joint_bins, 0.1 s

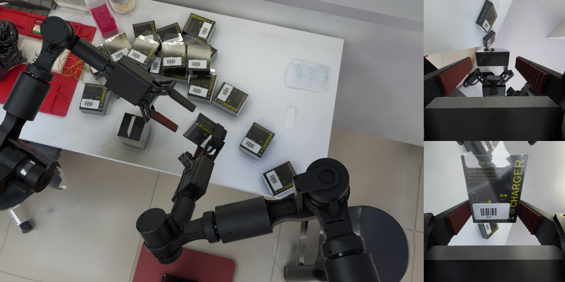R joints -5 91 4 -90 26 107 50, 485 -37 155, 85 -5 -53, 45 -44 77, 74. L joints 27 90 -106 -47 -72 96 -48, 501 37 192, -27 -89 -35, 45 -45 78, 84. Camera 208 -105 1130, 26 6 -96, 23 -97 0

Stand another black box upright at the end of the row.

128 128 128 128 128 128 128 205 128 130 129 128 129 126 128 255
